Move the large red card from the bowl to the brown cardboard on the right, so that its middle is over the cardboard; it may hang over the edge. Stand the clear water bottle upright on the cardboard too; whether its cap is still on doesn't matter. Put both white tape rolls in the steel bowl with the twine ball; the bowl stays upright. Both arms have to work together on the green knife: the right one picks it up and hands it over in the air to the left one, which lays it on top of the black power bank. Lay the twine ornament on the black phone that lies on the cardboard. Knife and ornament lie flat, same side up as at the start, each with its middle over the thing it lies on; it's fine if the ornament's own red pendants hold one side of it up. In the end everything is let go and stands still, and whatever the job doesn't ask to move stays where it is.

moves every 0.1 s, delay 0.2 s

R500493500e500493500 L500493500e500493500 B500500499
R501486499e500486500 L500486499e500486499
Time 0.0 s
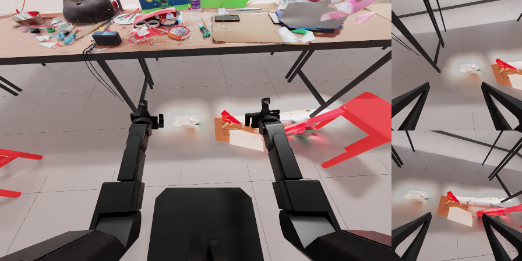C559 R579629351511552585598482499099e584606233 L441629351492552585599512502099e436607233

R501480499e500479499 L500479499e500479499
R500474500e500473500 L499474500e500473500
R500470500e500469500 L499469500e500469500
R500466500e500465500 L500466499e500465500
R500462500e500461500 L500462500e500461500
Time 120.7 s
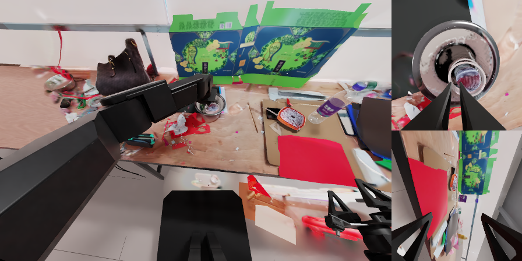C560 R613607261507524597502403524095e649535218 L515627362517597519594489468015e449559305

L470456473523502497517
L471465459524503496525
L471476451522503496517e444518464
L478481456518504497519e457515468
L482482465514503496511
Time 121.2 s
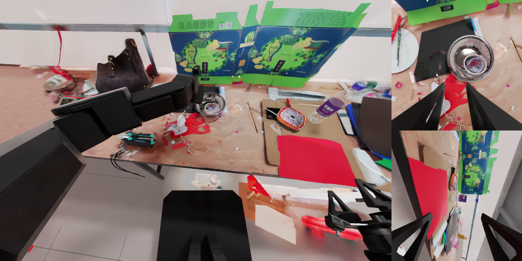C560 R613607261507524597502403524095e649535218 L499609353518584550595498470044e425560298

L490484483509502498506
L495493492
L498498499
L498498499
L497498499
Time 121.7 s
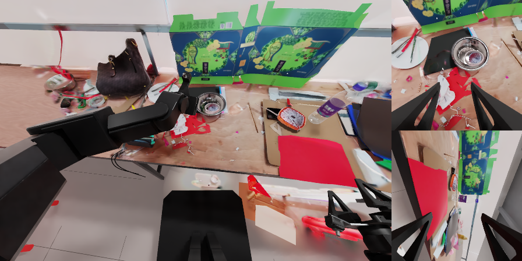C560 R613607261507524597502403524095e649535218 L493604343523574563594499467058e414564289

L498498500
L497498500
L497498501
L497499501
L498499501
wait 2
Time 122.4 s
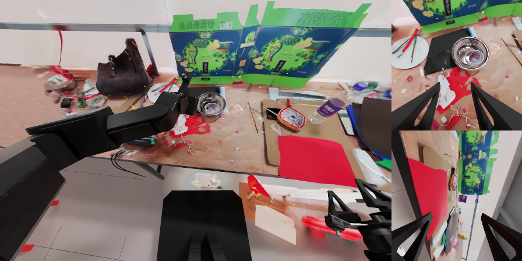C560 R613607261507524597502403524095e649535218 L493603342522574563594500467058e413564288

hold
hold
hold
hold
hold
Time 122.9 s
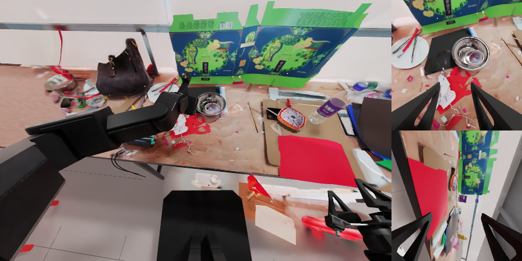C560 R613607261507524597502403524095e649535218 L493604342522574563594500467058e413564288

hold
hold
hold
hold
hold
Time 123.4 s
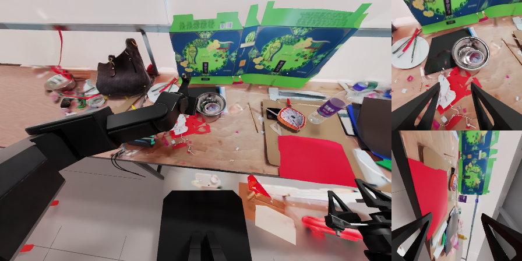C560 R613607261507524597502403524095e649535218 L493604342522574563594500467058e413564288

hold
hold
hold
hold
hold
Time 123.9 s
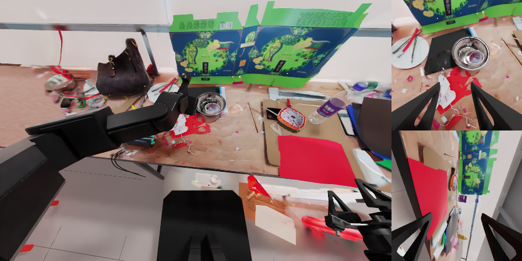C560 R613607261507524597502403524095e649535218 L493604342522574563594500467058e413564288

done
